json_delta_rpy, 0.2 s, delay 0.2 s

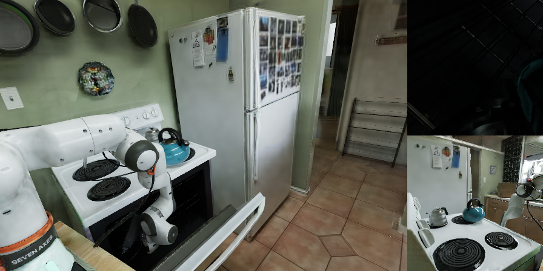R 369 226 24, -6 94 -34, 82 23 52, 9. Camera -76 -599 837, 78 51 -36, 52 -85 -8

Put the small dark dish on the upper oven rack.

{"arm": {"grip": 0.27}}
